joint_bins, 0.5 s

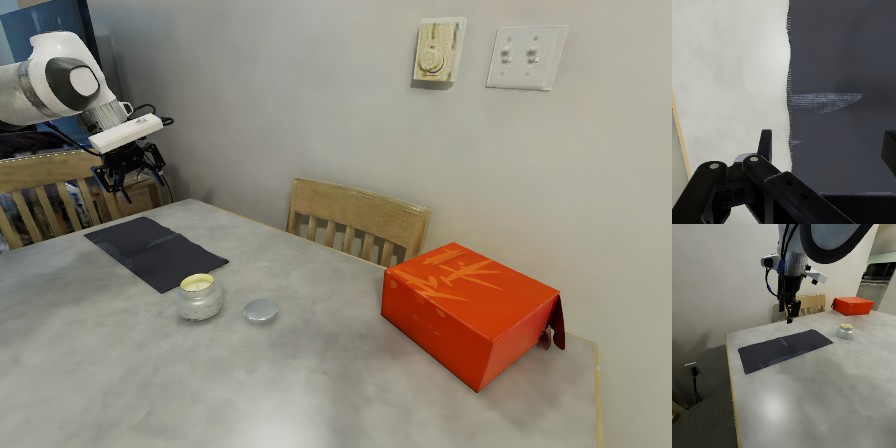R joints 29 49 2 -73 -16 134 -46, 709 383 144, 28 -4 -96, -96 8 -28, 79. Camera 339 -434 419, 75 51 -41, 57 -82 2

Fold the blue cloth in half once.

130 127 126 127 129 130 127 230
